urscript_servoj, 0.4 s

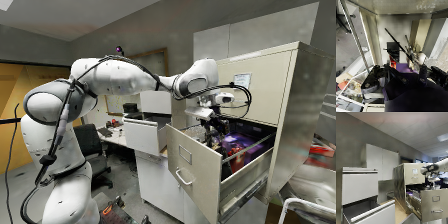R joints -28 -3 -15 -101 0 111 -12, 444 -407 388, 18 -13 -98, 50 86 -3, 76. Camera -84 -493 639, 81 53 -24, 54 -84 -5
servoj([-0.4869, -0.0594, -0.2557, -1.7650, -0.0025, 1.9346, -0.2123])
rq_move(34)

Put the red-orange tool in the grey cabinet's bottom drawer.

servoj([-0.5134, 0.1427, -0.2857, -1.5559, 0.1164, 1.9252, -0.3402])
rq_move(33)
